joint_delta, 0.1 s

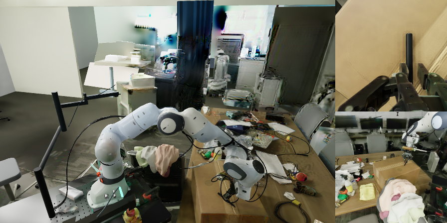R joints -26 53 -16 -83 33 115 30, 535 -340 279, -3 41 -91, 100 7 -1, 21. Camera -205 -900 1215, 48 78 -41, 85 -52 0

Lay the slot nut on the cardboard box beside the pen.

R499489499498498492500503
